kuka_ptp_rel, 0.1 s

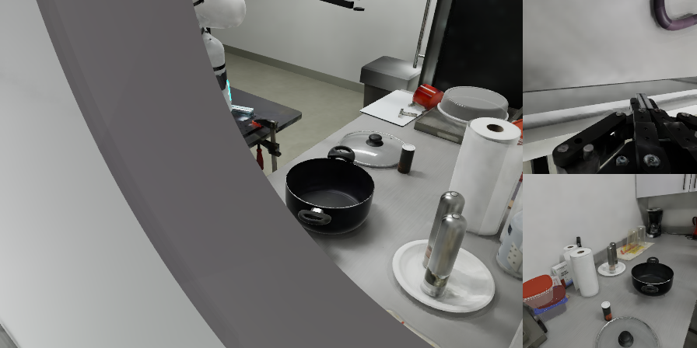R joints -63 51 -17 -120 -64 161 -101, 24 -500 -12, -48 -16 -86, -88 2 48, 0. Camera 1006 -903 781, -54 63 -56, 76 65 0

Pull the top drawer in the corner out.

PTP_REL {A1 0.24, A2 0.88, A3 -0.01, A4 0.47, A5 -0.16, A6 0.20, A7 0.63}
